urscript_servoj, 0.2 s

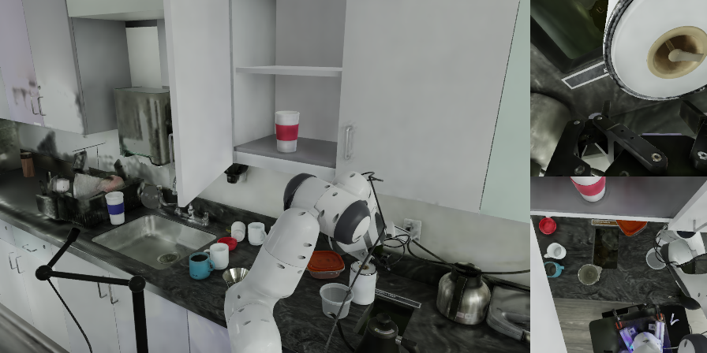R joints -59 25 36 -114 -49 154 52, 638 -284 107, 33 -28 -90, 66 75 1, 88. Camera -708 -267 887, 90 30 -31, 31 -95 0
servoj([-1.0266, 0.4308, 0.6355, -1.9931, -0.8480, 2.6805, 0.9009])
rq_move(0)

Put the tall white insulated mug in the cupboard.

servoj([-1.0460, 0.5586, 0.7109, -1.8494, -0.6804, 2.4475, 0.6938])
rq_move(1)
